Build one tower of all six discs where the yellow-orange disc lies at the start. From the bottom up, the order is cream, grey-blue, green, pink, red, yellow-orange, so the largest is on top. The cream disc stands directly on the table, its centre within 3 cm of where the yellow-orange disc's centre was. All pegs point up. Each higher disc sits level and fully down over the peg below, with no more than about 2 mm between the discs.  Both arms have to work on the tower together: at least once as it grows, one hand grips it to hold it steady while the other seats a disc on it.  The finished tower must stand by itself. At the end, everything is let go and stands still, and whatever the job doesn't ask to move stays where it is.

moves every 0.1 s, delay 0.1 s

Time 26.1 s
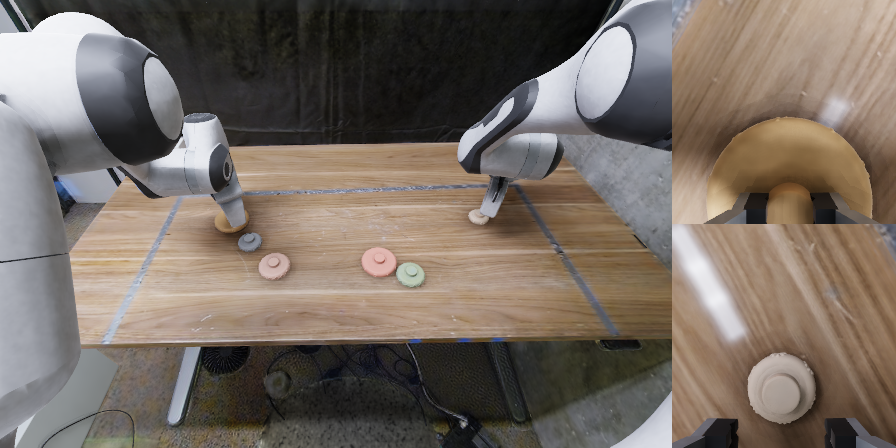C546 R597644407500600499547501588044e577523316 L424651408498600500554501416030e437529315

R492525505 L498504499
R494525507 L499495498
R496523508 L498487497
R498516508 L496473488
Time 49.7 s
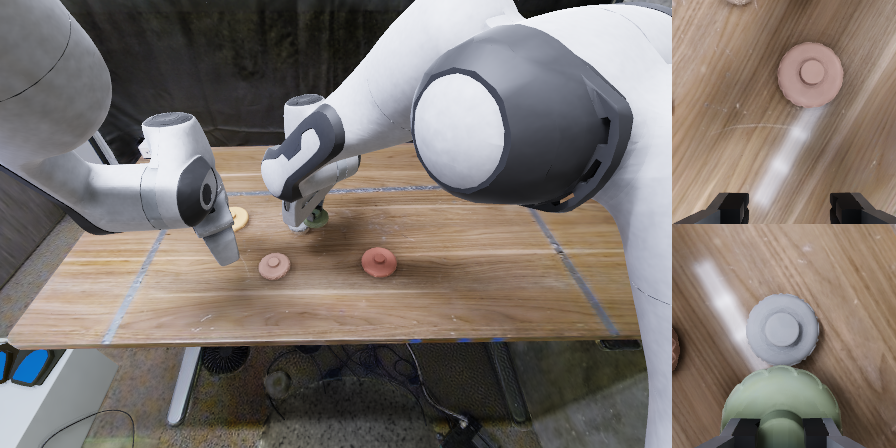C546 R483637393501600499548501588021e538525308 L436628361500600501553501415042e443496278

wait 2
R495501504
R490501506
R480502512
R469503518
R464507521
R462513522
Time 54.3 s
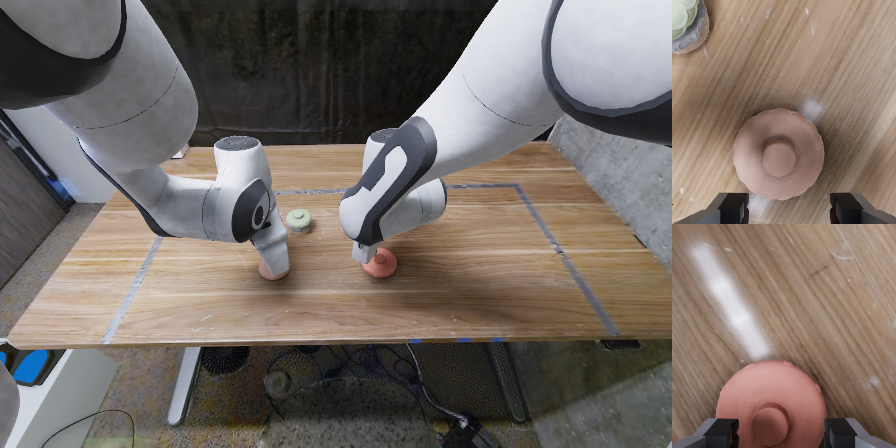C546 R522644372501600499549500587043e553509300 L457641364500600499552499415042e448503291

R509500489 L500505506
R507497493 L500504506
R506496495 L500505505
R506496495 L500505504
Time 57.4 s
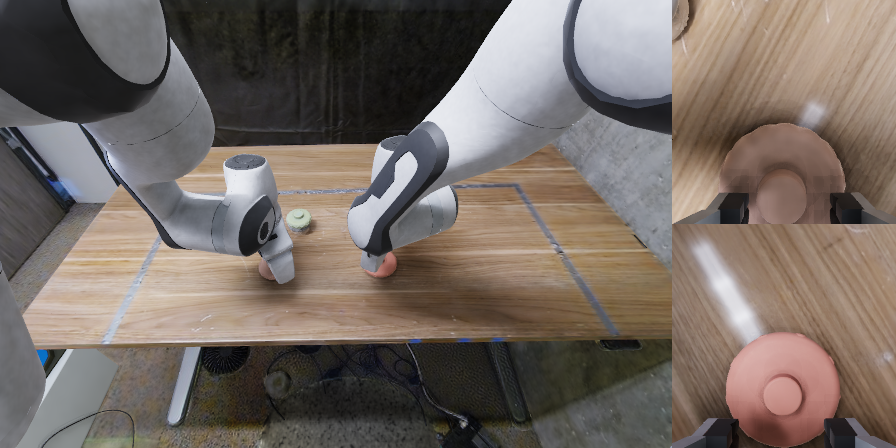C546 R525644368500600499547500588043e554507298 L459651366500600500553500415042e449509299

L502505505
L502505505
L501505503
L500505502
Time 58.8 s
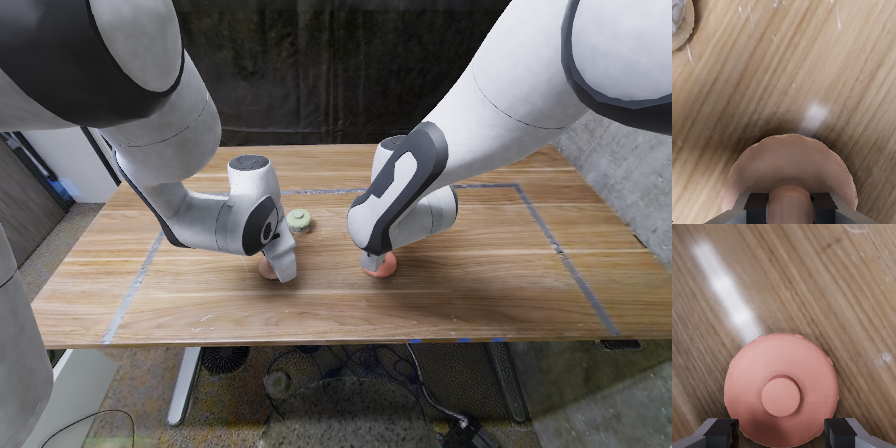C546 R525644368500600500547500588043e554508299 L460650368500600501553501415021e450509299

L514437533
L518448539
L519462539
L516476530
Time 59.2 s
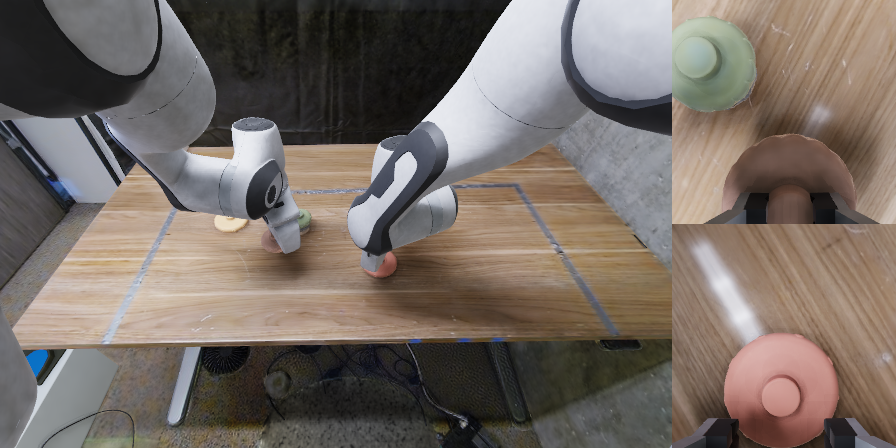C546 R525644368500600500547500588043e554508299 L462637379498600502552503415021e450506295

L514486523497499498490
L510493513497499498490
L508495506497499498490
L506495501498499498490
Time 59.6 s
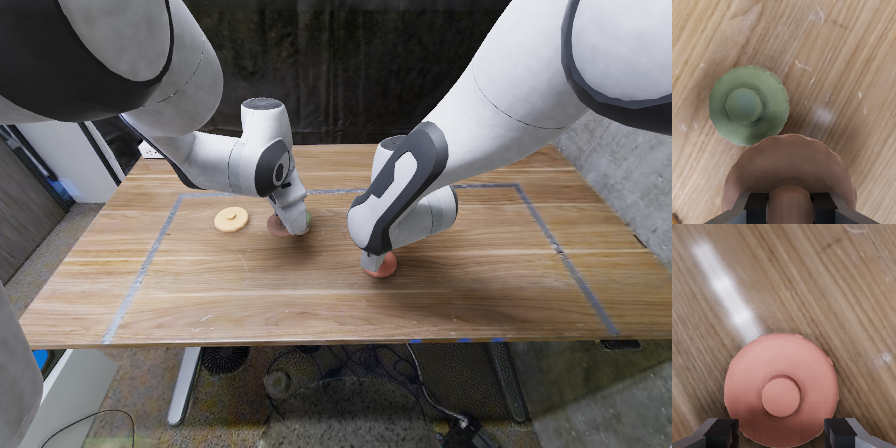C546 R525644368500600500547500588043e554508299 L465633386498600502552503415021e451507297

L505494498498499498490
L505492497
L505491497
L504491498
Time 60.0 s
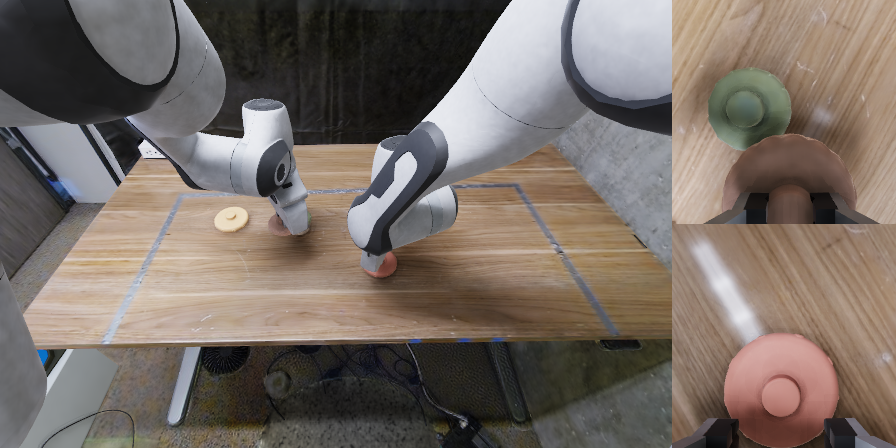C546 R525644368500600500547500588043e554508299 L466634387499600501553502415021e451508298

L502492498
L500493497
L498495497
L497497497
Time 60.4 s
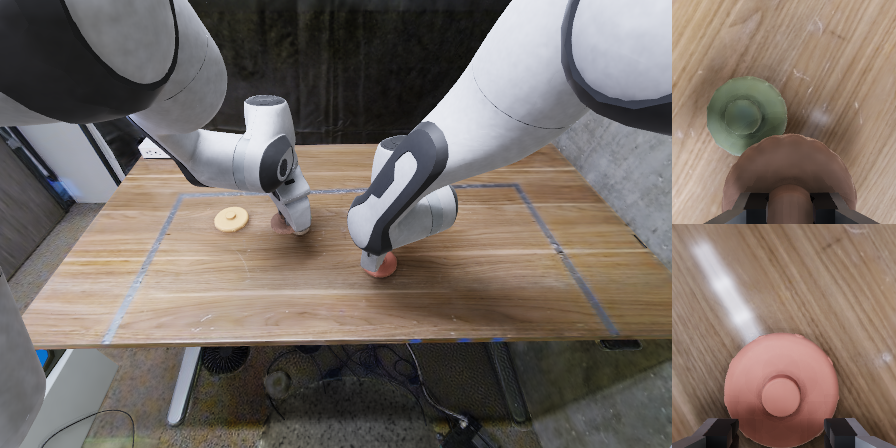C546 R525644368500600500547500588043e554508299 L467633387500600500553500415021e451508297

L497499497
L498500497
L499501497
L500501497
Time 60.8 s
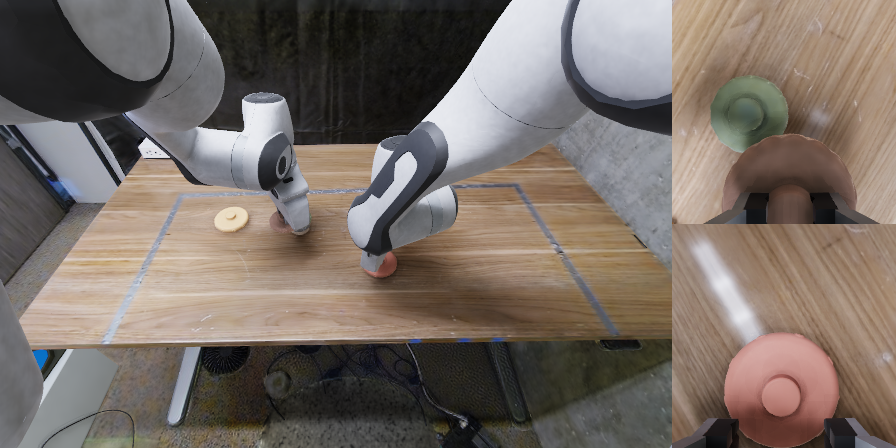C546 R525644368500600499547500588043e554508299 L466632387500600500553500415021e451507297

L500500498
hold
hold
hold
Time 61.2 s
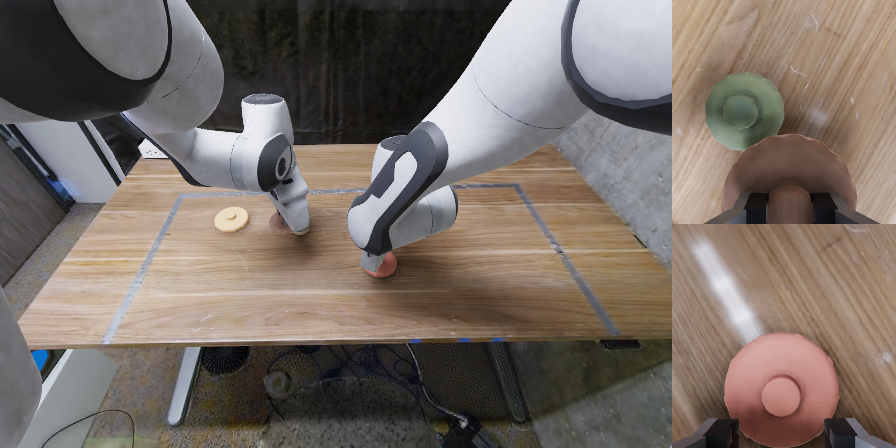C546 R525644368500600499547500588043e554508299 L466632386500600500553500415021e450507296

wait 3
L503501506
L505501512
L511501524
L515502537
L518506542
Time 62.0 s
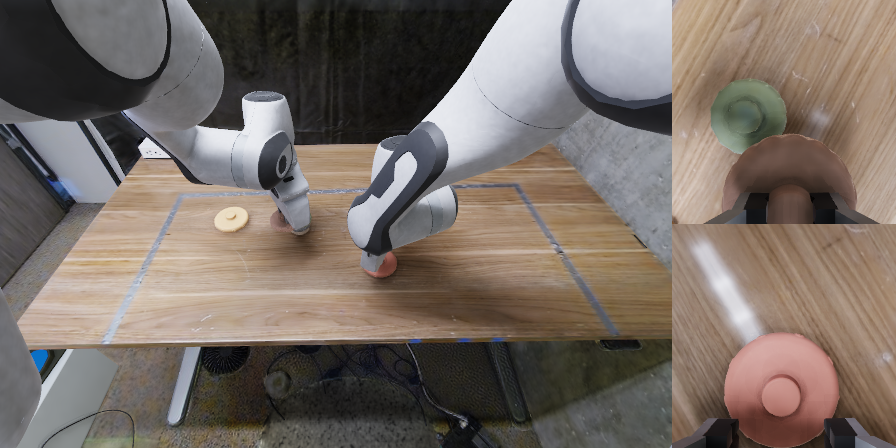C546 R525644368500600499547500588043e554508299 L467631388500600501552501415021e451507297

L518512544
L515519534
L511524525497499501490
L507521516497498502490
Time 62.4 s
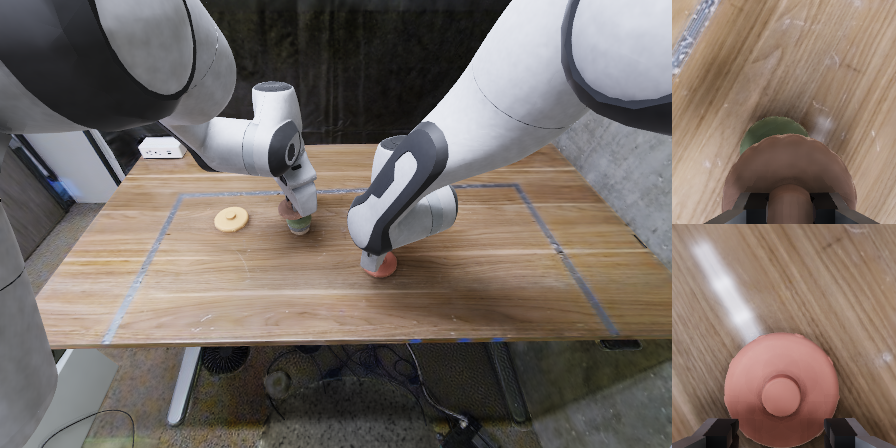C546 R525644368500600499547500588043e554508299 L471631397501600502552501414021e451511301

L505516511498498502490
L504510509498498502490
L503507509499498502490
L503506508
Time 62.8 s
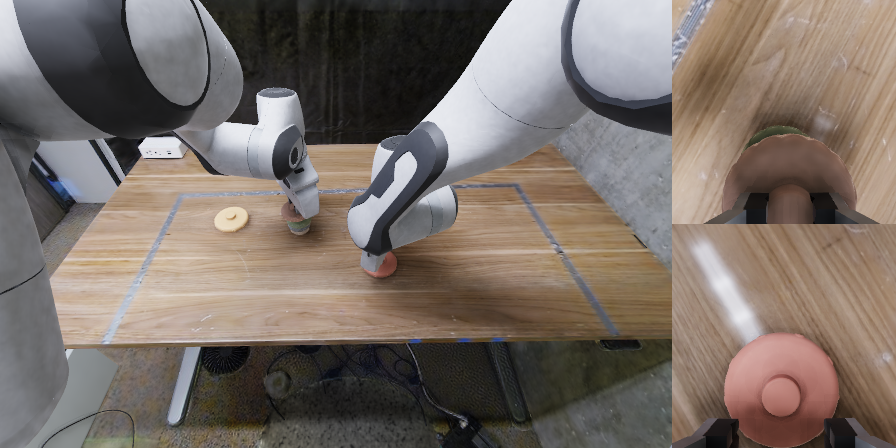C546 R525644368500600499547500588043e554508299 L472634398502600501552500414021e452514304

L503506507498498502490
L502506506
L501506505
L499508504
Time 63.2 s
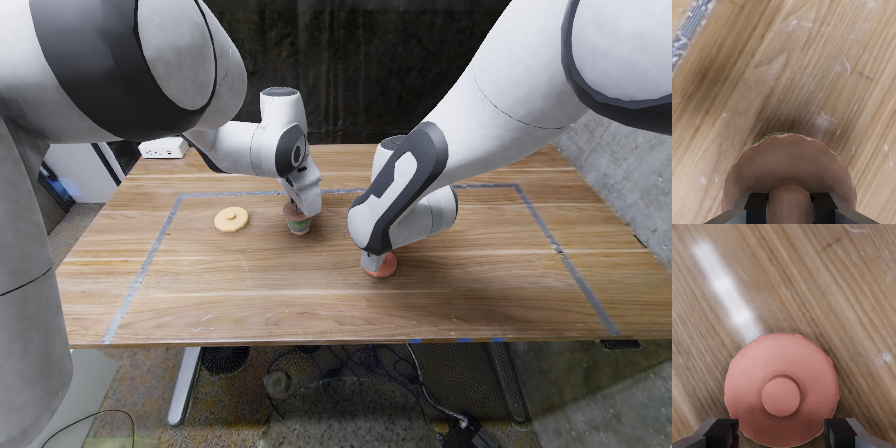C546 R525644368500600499547500588043e554508299 L473635399501600500553499415021e452515305

L498510502
L498511500
L498511500
L498507500
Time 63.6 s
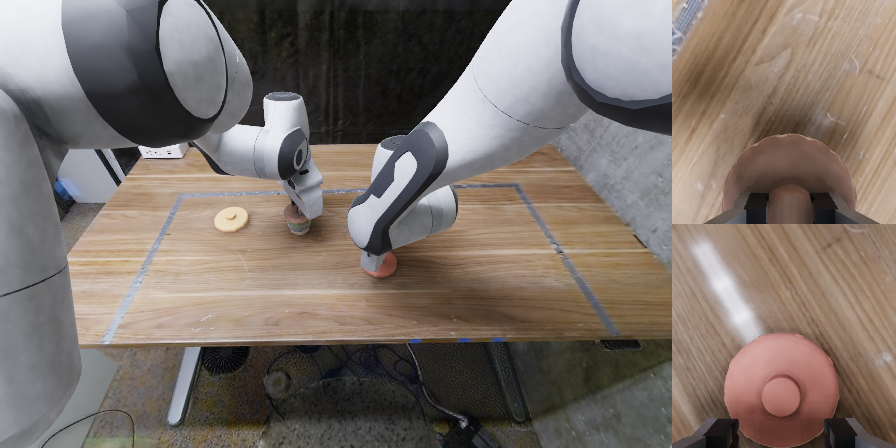C546 R525644368500600499547500588043e554508299 L473638400500600499553499415021e453517307

L499503500
hold
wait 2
R498505501 L499500500502501500524
R495510502 L499499500502501500524
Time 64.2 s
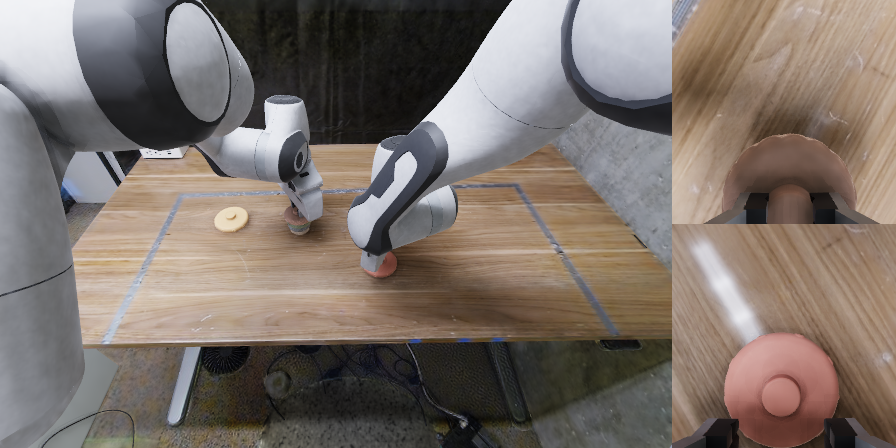C546 R525644368500600499547500588043e554508299 L473639400500600498553499415021e453518308

R493518503 L499499500502501500523
R492527504
R493530505 L499492497
R495529506 L499484496
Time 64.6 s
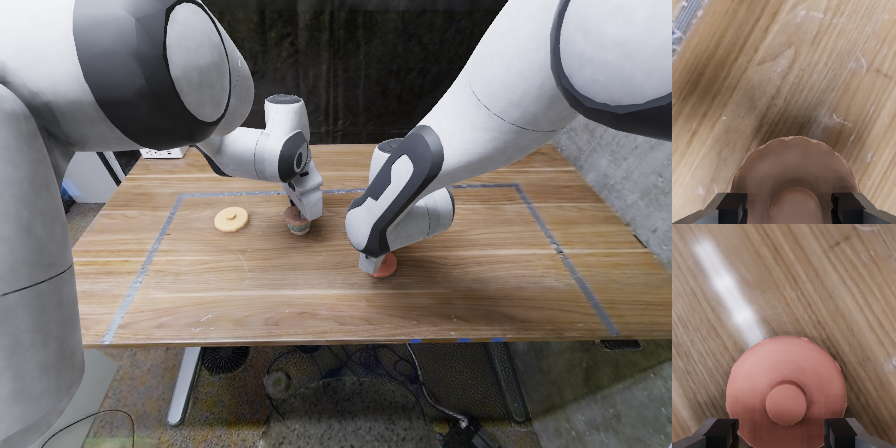C546 R523647368501600498547501588043e553509300 L473639401500600500553500415043e453518308

R497523506 L485472498
R498516506 L471460499
R498510506 L446468501
R497507505 L426479500
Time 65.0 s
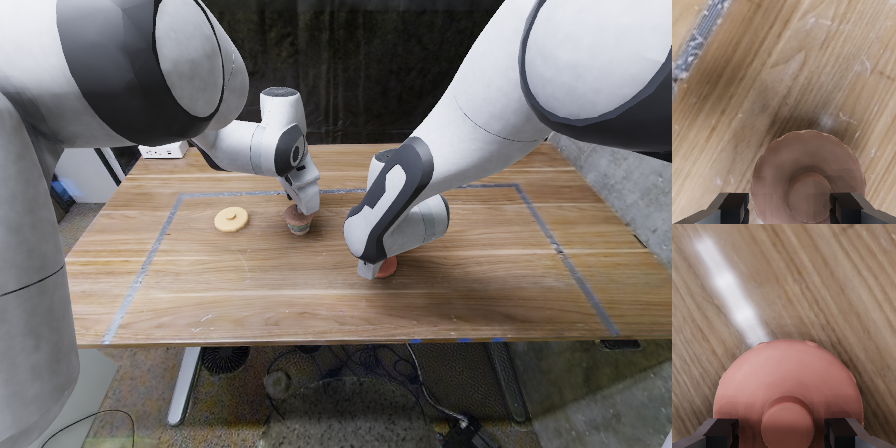C546 R523651368501600497547502588043e552512303 L469634403499600502553502415042e452517307

R497506505 L414494500497501499500
R498507503 L411506499497501499500
R499506502 L417512500497501498500
R500504501 L424517503497502497500
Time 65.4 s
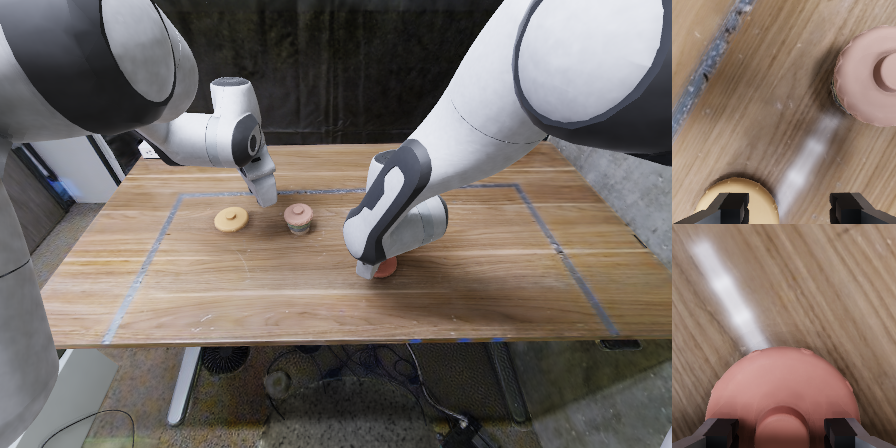C546 R523652369500600499547501588043e552513304 L443632405497600502554503416042e443515305

R500502501501499500460 L442523506498502497500
R500502501500499500460 L455528509499502497500
R501503499500499499472 L477529509499502497500
R501504498500499499480 L492528509500502497500
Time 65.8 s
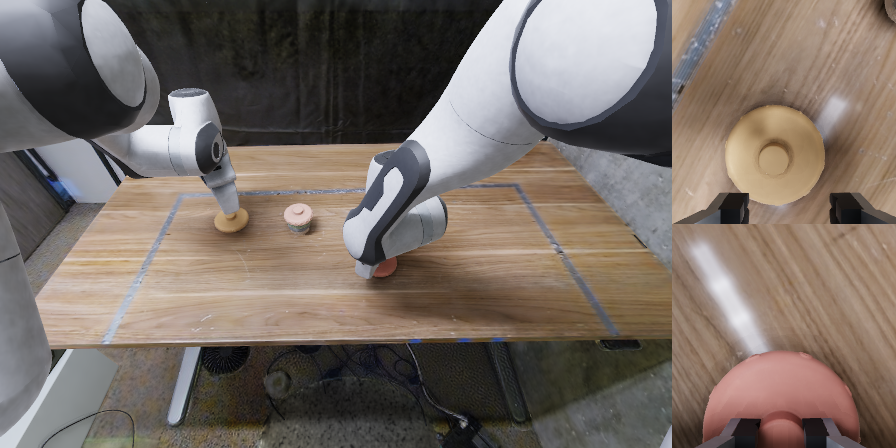C546 R522652370500600500548500588020e552513304 L423638404497600500554502416042e436519308

R501494498500499499480 L501519509500502497500
R501485498499499500480 L503510508500501497500
R491467505 L503503507500501497500
R480450511 L503499506501501497500
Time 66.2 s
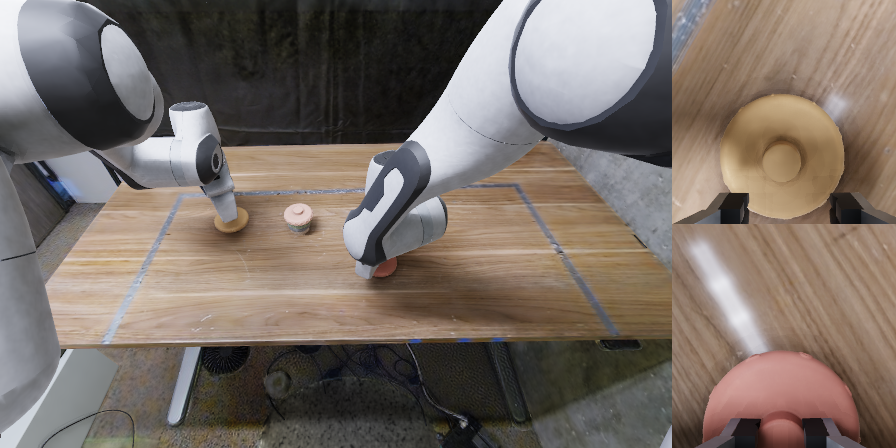C546 R522652370500600500547500588020e551513304 L421644405497600500554501416042e434523311

R458442524 L503498505500501497500
R440441532 L503499504500501497500
R428449537 L503500503
R425458539 L502501502
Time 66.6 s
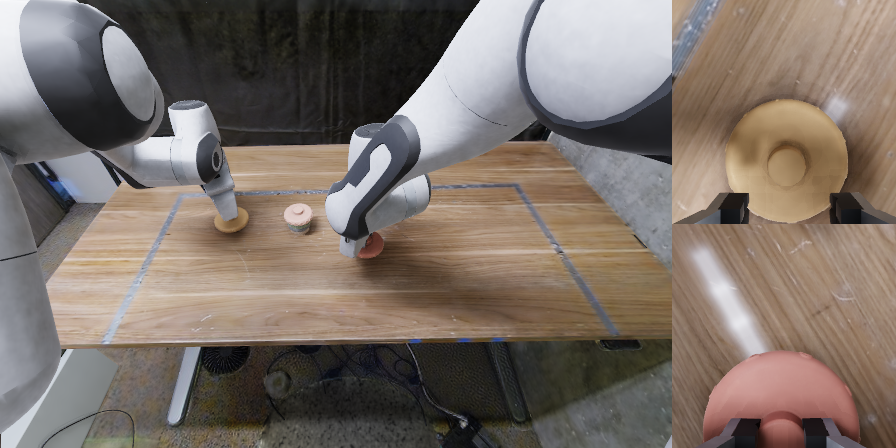C546 R511640378500600501547499588020e550512301 L422643406498600501553501415042e434523311

R433470537
R442479536
R457486530
R469488524 L499499499
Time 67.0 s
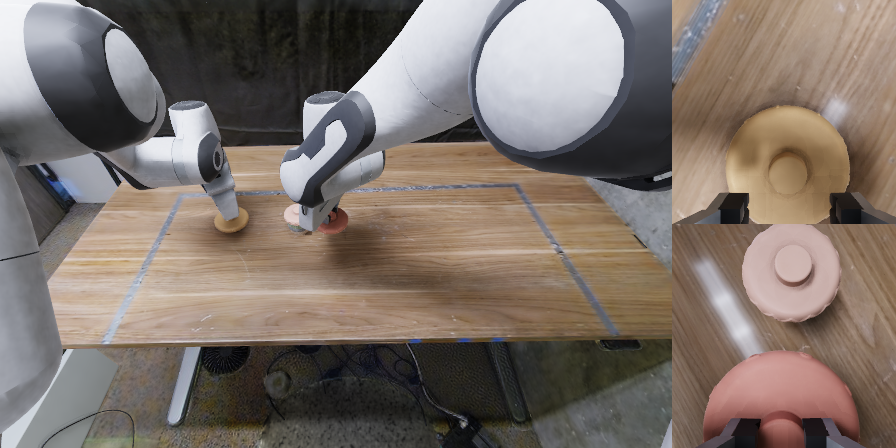C546 R491632387500600501546499589020e544515303 L422644406500600501553501415042e434524311

R481490516 L499499499
R490489509
R495488504
R497487501
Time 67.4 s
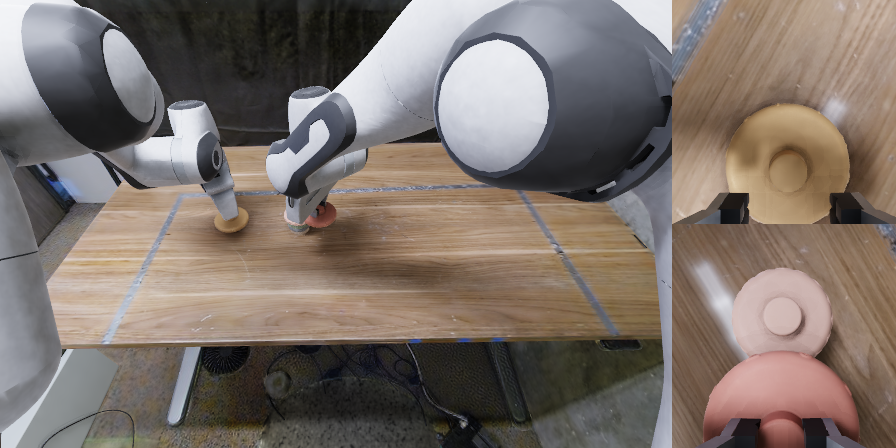C546 R485632392500600501547499588020e541520306 L422644406500600500553500415042e434524311

R498486500
R498486499
R498487499
R500490498
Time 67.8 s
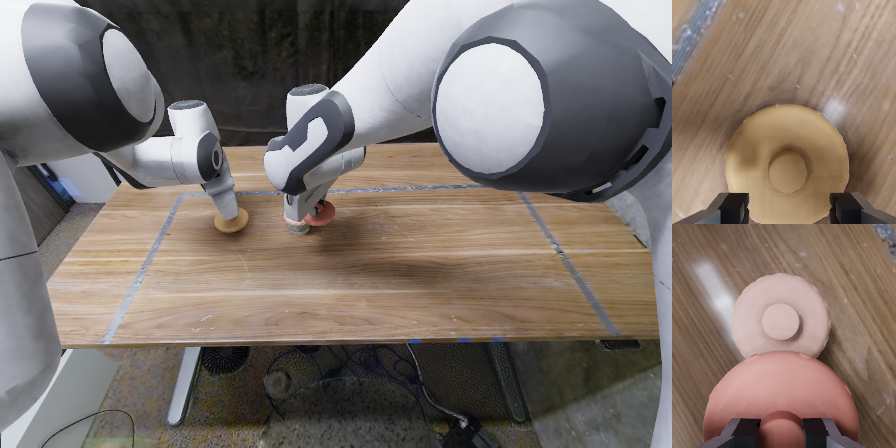C546 R485631392501600500547500588020e541521306 L422644406500600500553500415042e434524311

R502493498
R503496498
R503498498
R502500497
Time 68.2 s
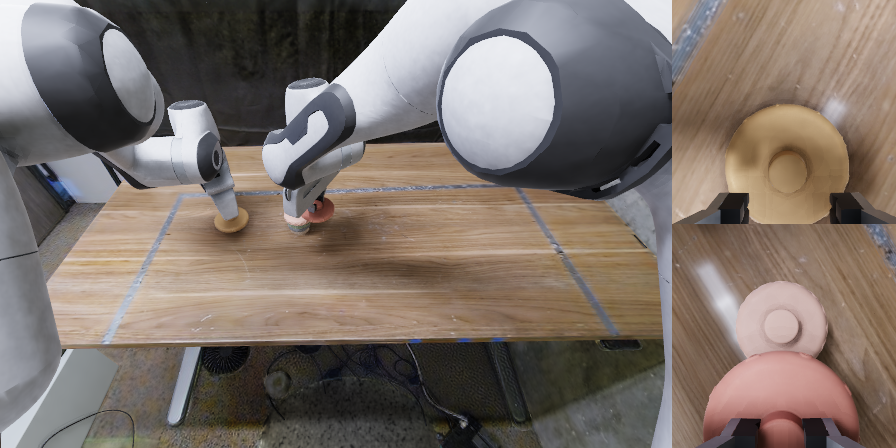C546 R484629393500600499547501588020e541520306 L422644406500600500553500415042e434524311

R501501497
R501501496
R501500497
hold
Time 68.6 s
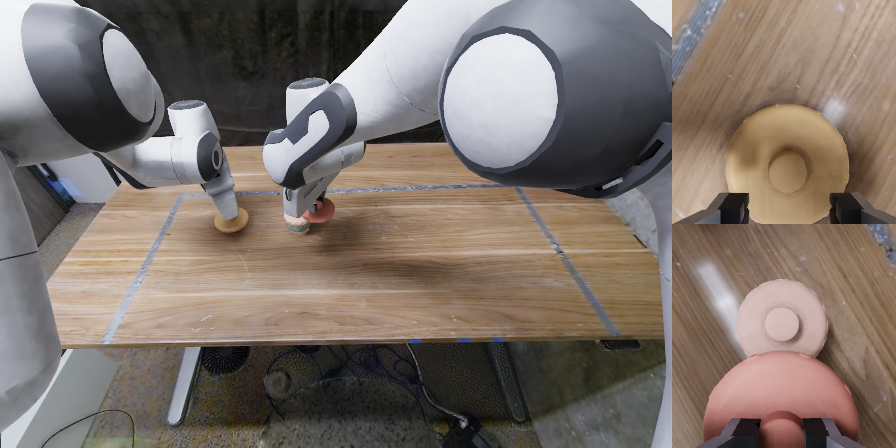C546 R485629392500600499547501588020e541520306 L422644406500600500553500415042e434524311

hold
hold
hold
hold
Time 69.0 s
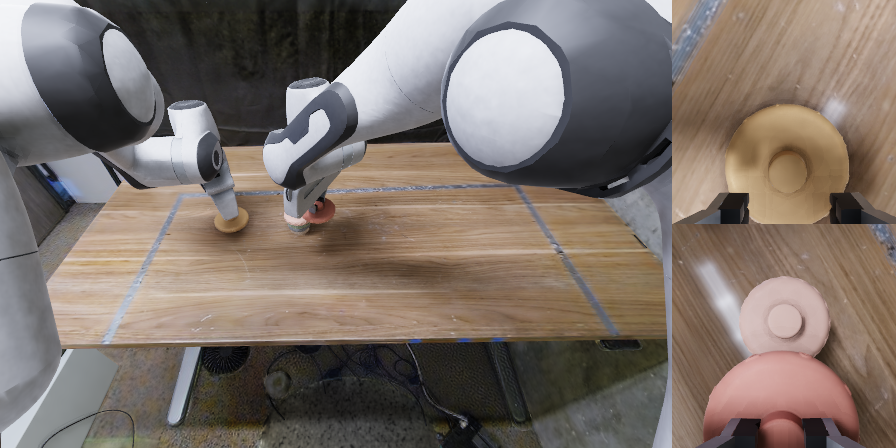C546 R485629392500600499547501588020e542519306 L422644406500600500553500415042e434524311

hold
hold
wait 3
R494501504
R489501507
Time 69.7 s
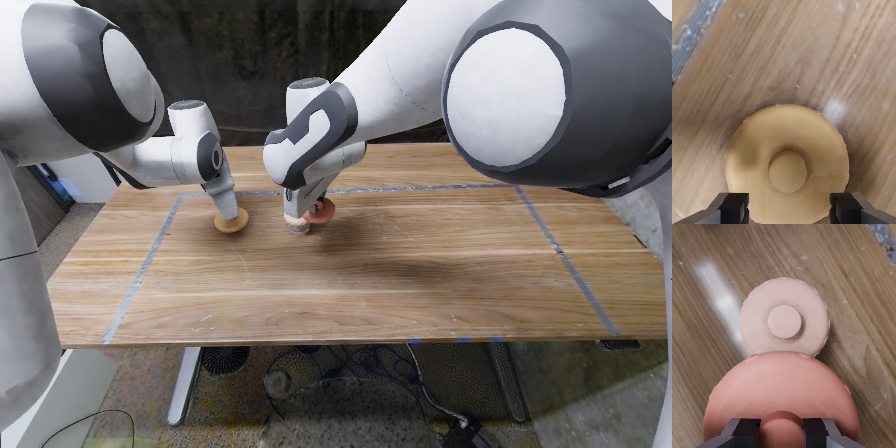C546 R485629392500600499547501588020e541520306 L422644406500600500553500415042e434524311

R477502514
R466502520
R460507524
R459511525
R469517521
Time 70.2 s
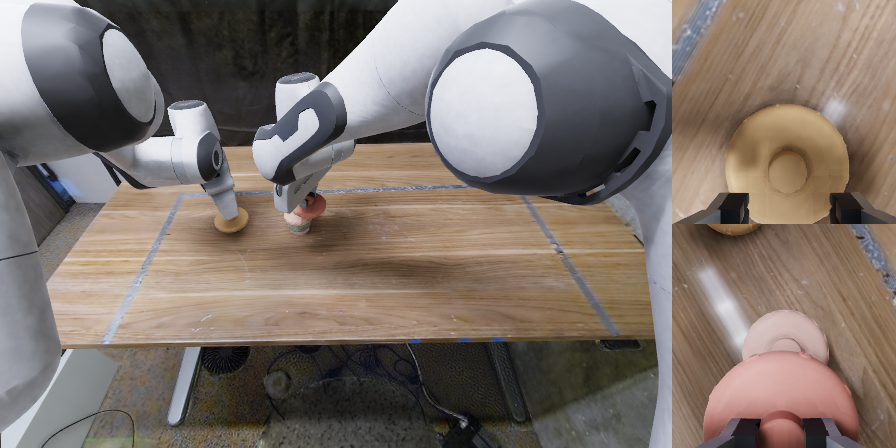C546 R478627395499600501546500589020e539523307 L422644406500600500553500415042e434524311

R479521516
R488518512
R492513509
R494507507
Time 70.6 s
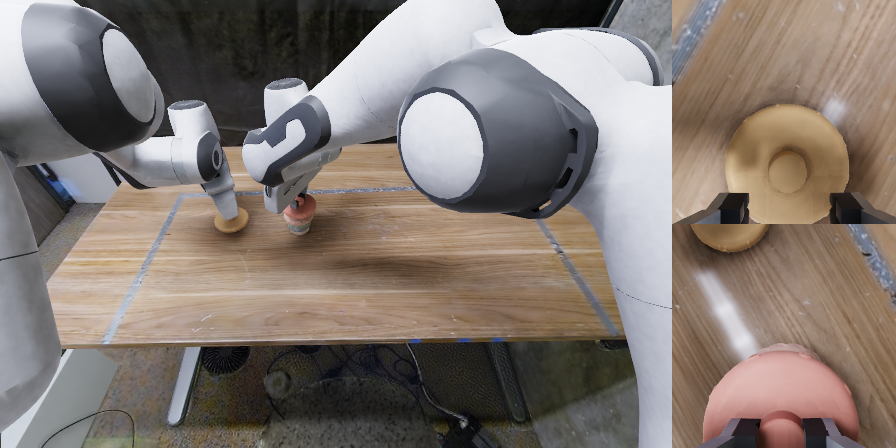C546 R473631398499600500546500589020e536529310 L422644406500600500553500415042e434524311

R494503506
R495502505
R495503504
R495503504
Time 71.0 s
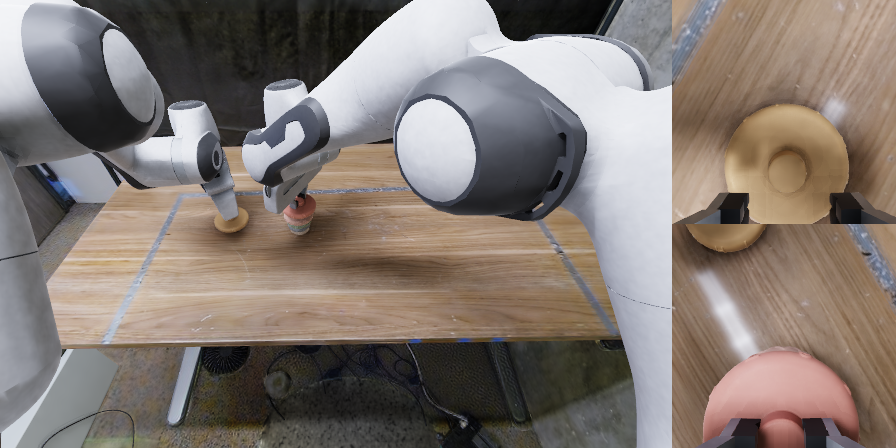C546 R472632399499600500546500589020e535530311 L422644406500600500553500415042e434524311

R495503504
R497506503
R498508502
R500510501
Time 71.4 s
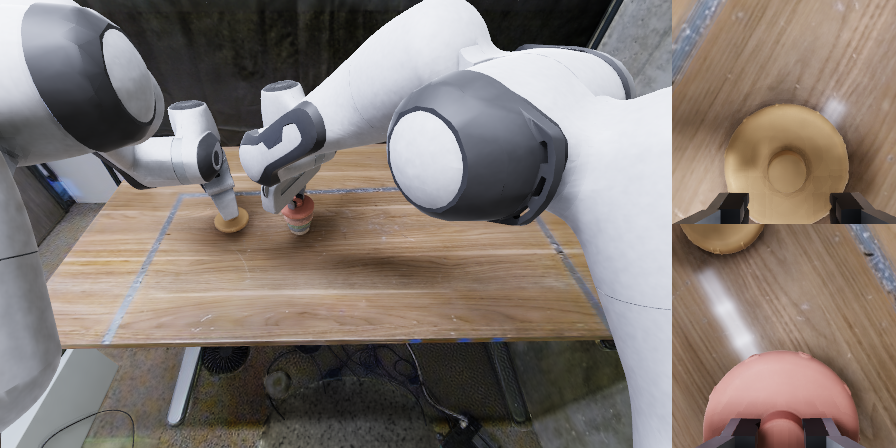C546 R471633399500600499547501588020e534533312 L422644406500600500553500415042e434524311

R501511500
R501507500
R501503501
R501501500
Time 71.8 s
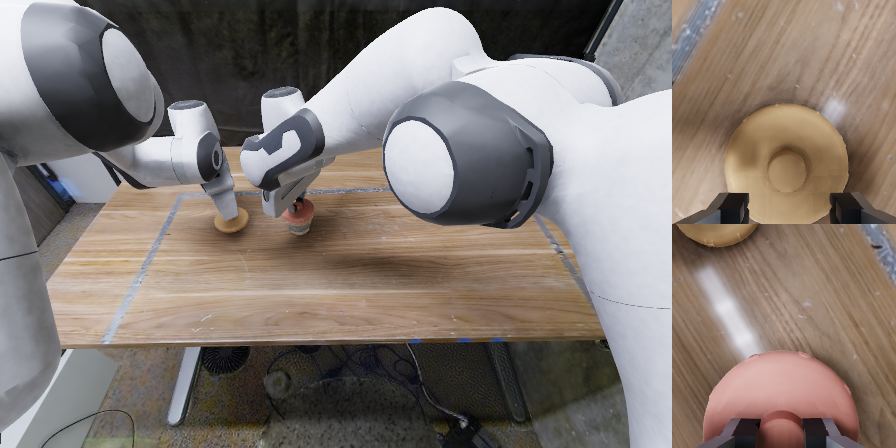C546 R471636399501600498547501588020e534534312 L422644406500600500553500415042e434524311

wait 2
R501500500502500500524
R501500500502500500524
R501500500501500500523
hold
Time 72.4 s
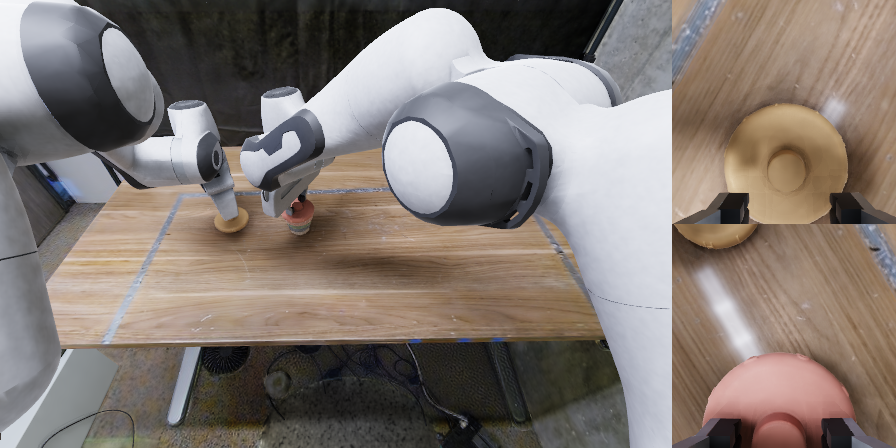C546 R471636400501600499547501588043e534535312 L422644406500600500553500415042e434524311

R502496499501500500532
R502490499501500500535
R503478498501500502523
R505465498501499503500
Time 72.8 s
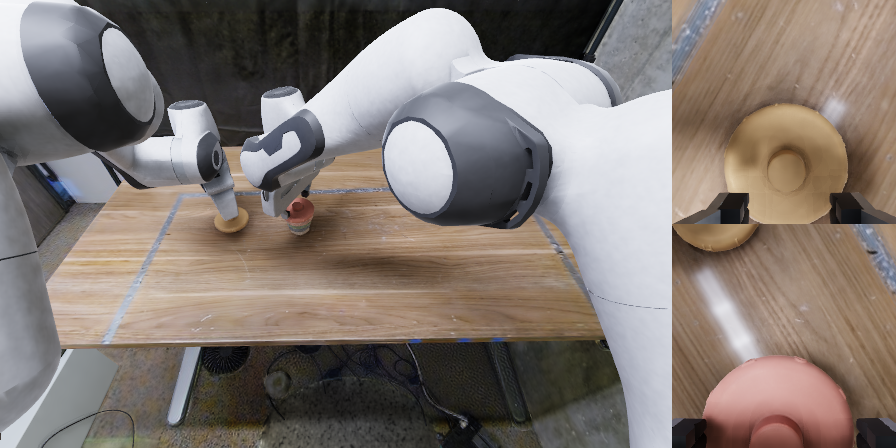C546 R471636400500600500547500588078e534534312 L422644406500600500553500415042e434524311

R519470498502496510500
R533479498502493517500
R542498495502490525500
R546511493502488530500
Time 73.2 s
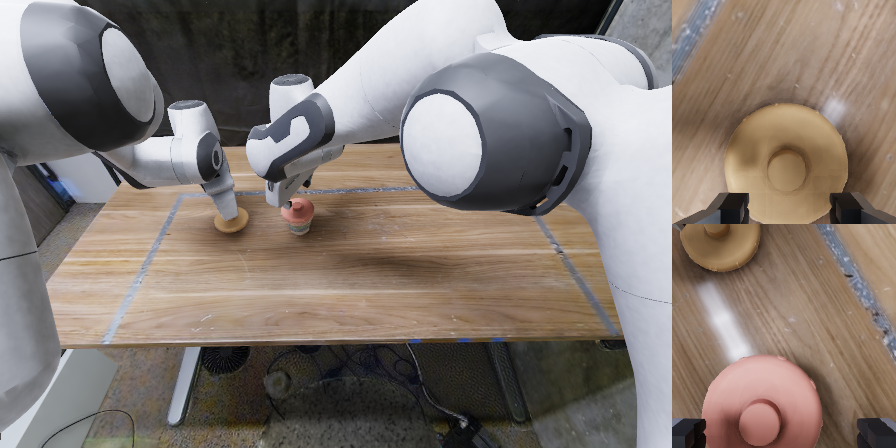C546 R473630403491599505544500590077e539530312 L422644406500600500553500415042e434524311

R543517491503487534500
R538517490505485536500
R530515491506485538500
R525515495508484540500
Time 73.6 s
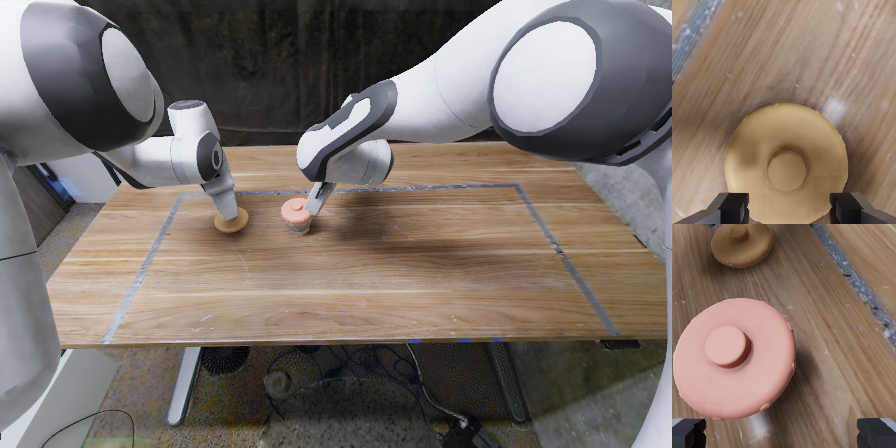C546 R487636403460591504531509595077e558528317 L422644406500600500553500415042e434524311

R518516498508485542500
R513516502509485543500
R502516504509487544500
R493515504509487544500
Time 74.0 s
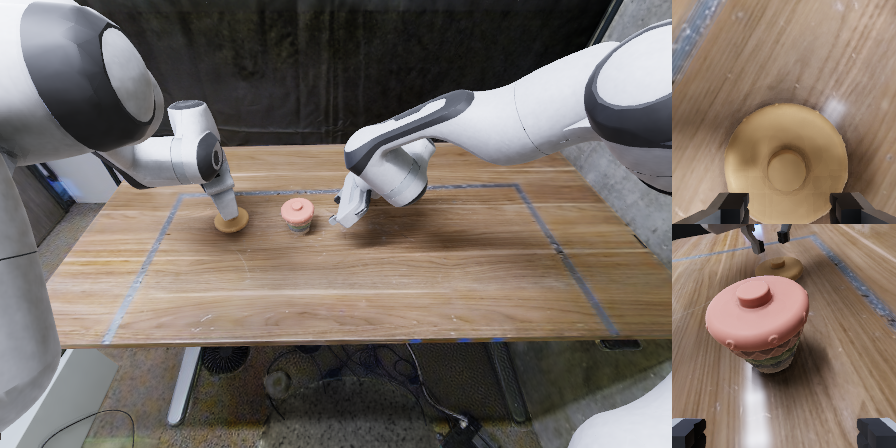C546 R495643401430571499511511599077e584541324 L422644406500600500553500415042e434524311

R484510506508488543500
R479506509508490541500
R479501511507492536500
R481497512507494532500
